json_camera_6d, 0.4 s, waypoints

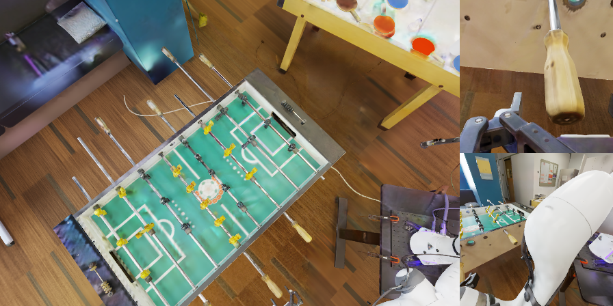R 243 703 1186, -52 -55 65, 74 -67 3, 88. Camera 1396, 0 -25 -97
{"arm": {"position": [0.243, 0.703, 1.186], "rotation": [-0.415, -0.501, -0.759, 0.743, -0.668, 0.034], "gripper": 0.088}}

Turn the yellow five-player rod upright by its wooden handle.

{"arm": {"position": [0.243, 0.703, 1.186], "rotation": [-0.405, -0.515, -0.756, 0.753, -0.656, 0.043], "gripper": 0.048}}
